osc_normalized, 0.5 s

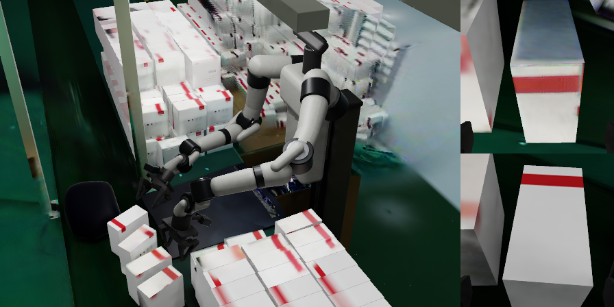R 574 -38 150, 75 49 -44, 54 -84 -1, 77. L 551 287 203, 26 10 -96, -36 93 0, 76. Camera 785 1440 1354, -28 -78 -56, -94 33 0

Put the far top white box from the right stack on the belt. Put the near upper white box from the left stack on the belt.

[-0.008, 0.008, 0.020, -0.001, 0.000, 0.004, -0.72, 0.000, 0.000, 0.000, 0.000, 0.000, 0.000, -0.70]
